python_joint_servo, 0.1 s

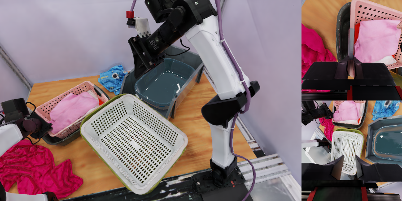R joints 30 112 151 -91 -23 -1, 303 -59 364, 29 62 -73, 67 -68 -31, 40. L joints 12 81 45 -13 0 -27, 342 364 80, 63 14 -77, 53 -80 29, 10. Camera -121 -3 717, 63 -14 -76, -21 -98 0
right.servo_j([0.517, 1.960, 2.639, -1.595, -0.401, -0.015])
right.gripper.move(0.040)
left.servo_j([0.211, 1.419, 0.781, -0.226, 0.000, -0.468])
left.gripper.move(0.010)

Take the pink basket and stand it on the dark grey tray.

right.gripper.move(0.041)
left.servo_j([0.215, 1.437, 0.767, -0.214, 0.005, -0.457])
left.gripper.move(0.000)
